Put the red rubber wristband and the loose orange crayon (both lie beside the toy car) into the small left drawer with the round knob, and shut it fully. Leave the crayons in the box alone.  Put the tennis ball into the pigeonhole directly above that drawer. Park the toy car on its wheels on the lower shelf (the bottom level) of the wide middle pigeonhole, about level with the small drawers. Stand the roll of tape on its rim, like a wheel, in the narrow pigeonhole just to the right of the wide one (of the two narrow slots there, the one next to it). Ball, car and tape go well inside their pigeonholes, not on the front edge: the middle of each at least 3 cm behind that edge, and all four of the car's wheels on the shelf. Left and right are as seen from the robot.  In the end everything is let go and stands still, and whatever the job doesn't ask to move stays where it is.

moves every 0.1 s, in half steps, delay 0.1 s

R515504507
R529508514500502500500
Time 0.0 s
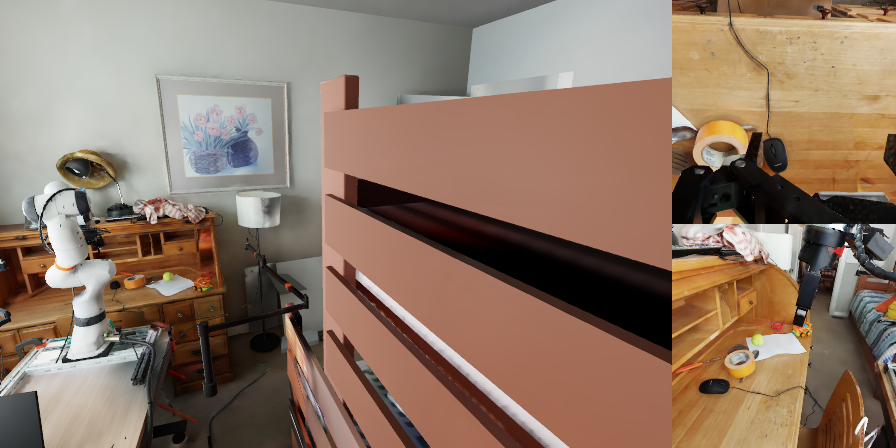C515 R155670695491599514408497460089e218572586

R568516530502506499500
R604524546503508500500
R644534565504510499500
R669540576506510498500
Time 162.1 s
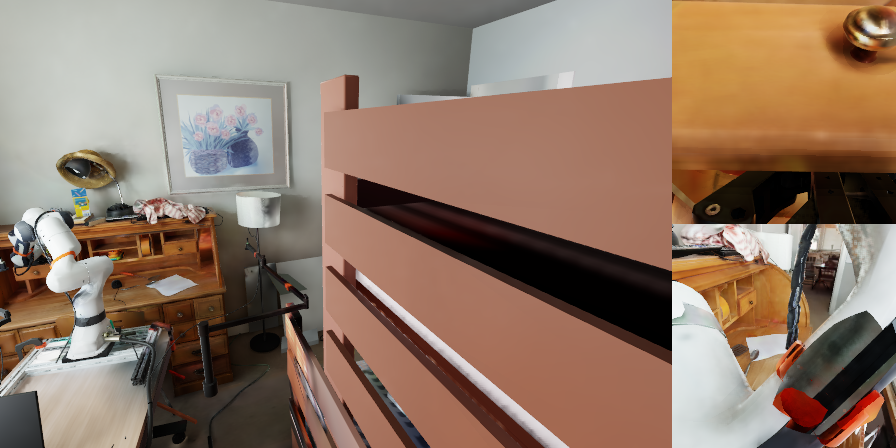C515 R053703730479583552408500462005e156608635

R488514518
R488512518
R488512518
R487508516
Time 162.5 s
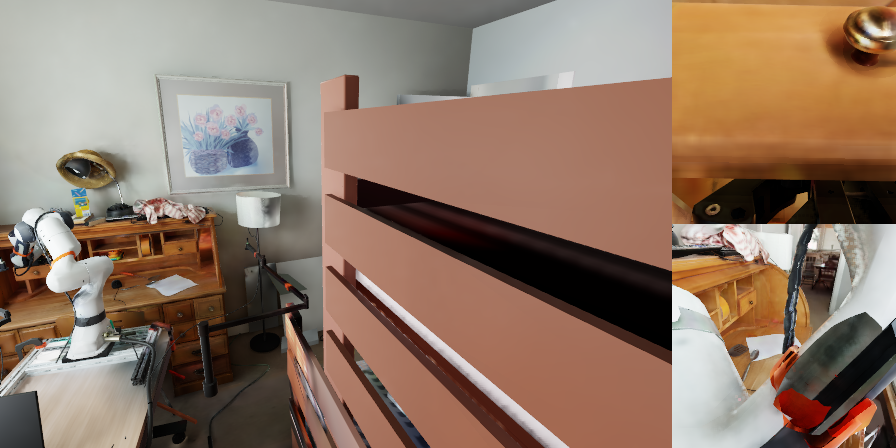C515 R053704731479583552407501462005e156609635

R489504513
R490500507
R494496502
R497496500
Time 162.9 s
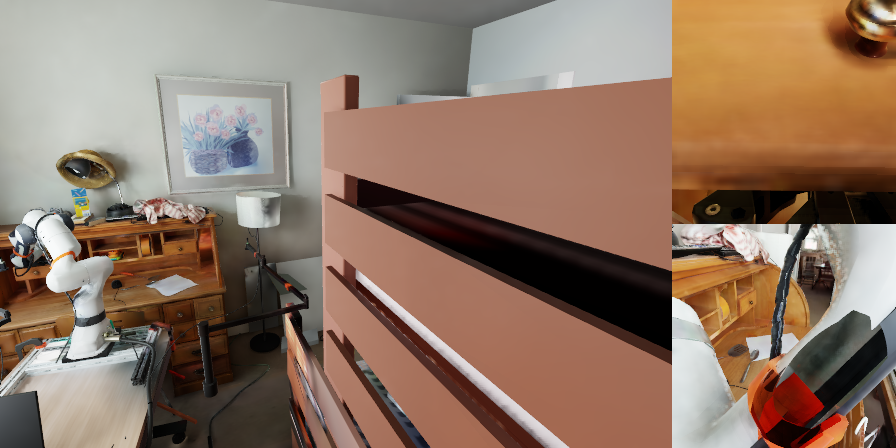C515 R051705732479583552407501463005e155612637

R500496497
R503498498
R503500498
R503500498
R503500498
R503500498
R503500498
R503500498
R503500498
R503500498
R503500498
R503500498
R503500498
R503500498
R503500498
R503498498
R503498498
R502496499498500501518
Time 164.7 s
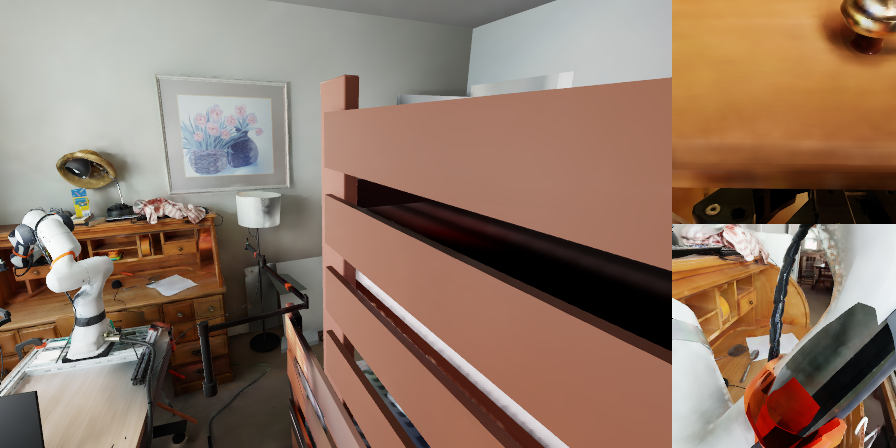C515 R051705732480583552407501463005e154612637

R502496499498500501518
R502494499498498501516
R502496499500498500507
R503488493
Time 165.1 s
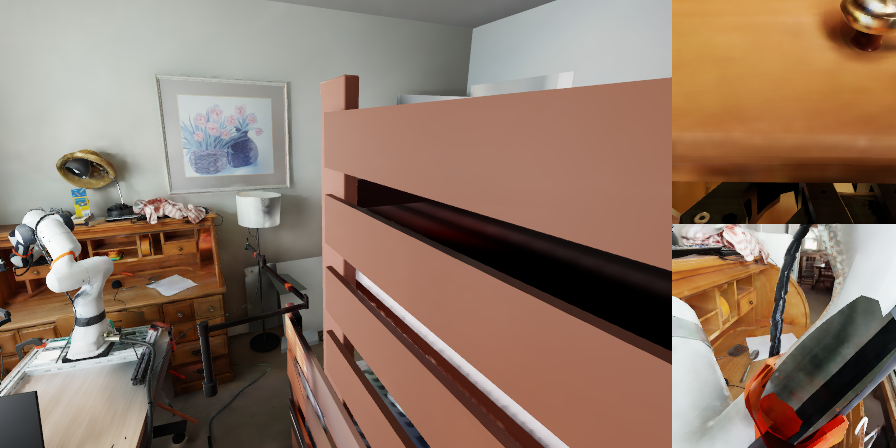C515 R051705732479583552407500463023e155612637

R505478489501500502500
R506460481504500502500
R509446474507500503500
R511434467510500503500
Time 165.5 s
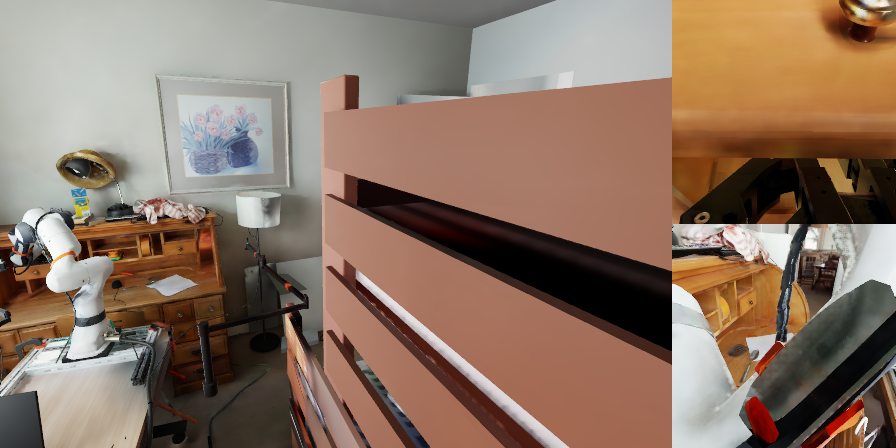C515 R052702731479583552407500462023e156609635

R516426467511500502500
R527422466510496503500
R536422465506492501500
R546426465500486500500
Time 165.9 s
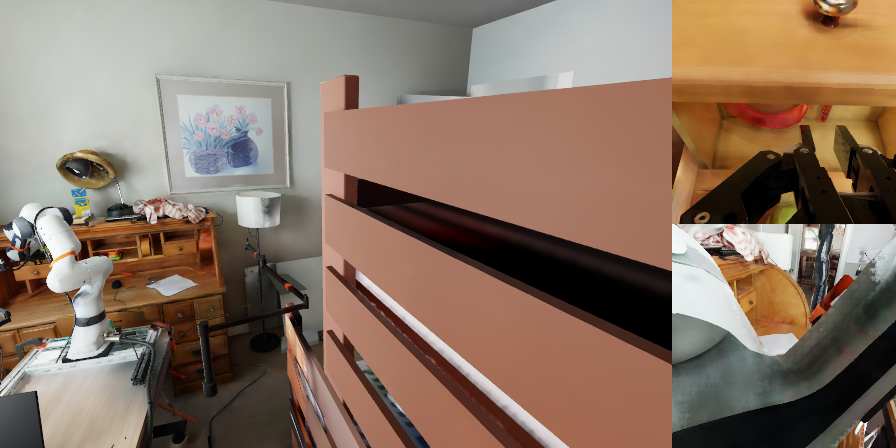C515 R053691726477581553408500460023e160601631

R552432463498480497500
R543448467496480498500
R534462471494482499500
R521480481496488501500
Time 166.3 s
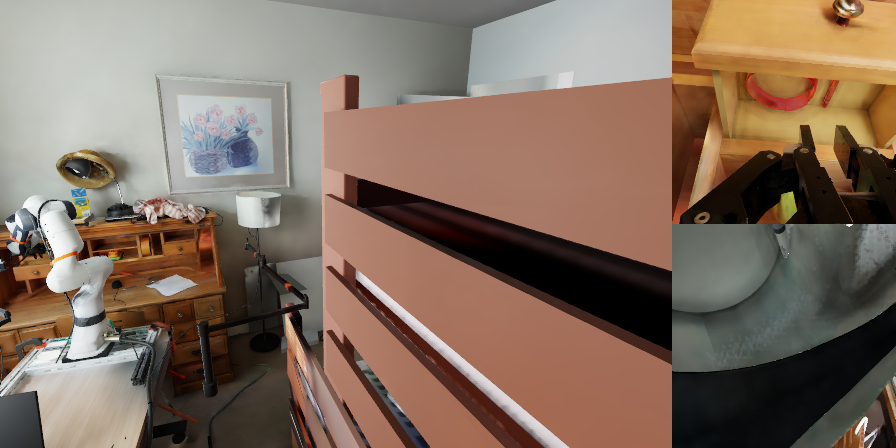C515 R059681721475582550412501453023e168592628

R509492489498494501500
R500500497
R496504501
R493502505
